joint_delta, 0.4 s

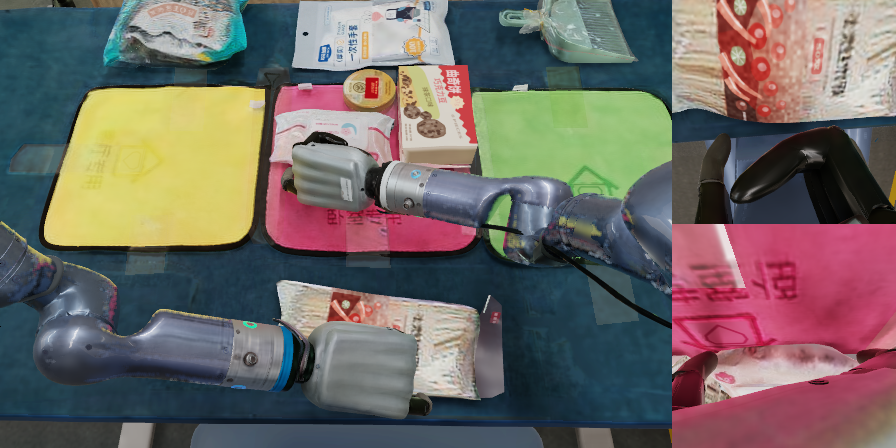R joints 69 -116 18 -26 -133 44 -27, 510 32 21, 67 -3 -74, 5 100 0, 104, tips 4 67 145, 4 161 145, -14 84 91, -31 83 84, -45 82 69. L joints -63 -86 5 -105 92 36 53, 198 -8 44, -3 0 -100, -9 -100 1, 96, tips 12 67 140, 21 154 143, 32 81 98, 42 80 77, 56 83 63. Camera 8 -1 695, 52 4 -85, 2 -100 -3

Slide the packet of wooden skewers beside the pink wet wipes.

L510473500525497501504506t500501500i500499500
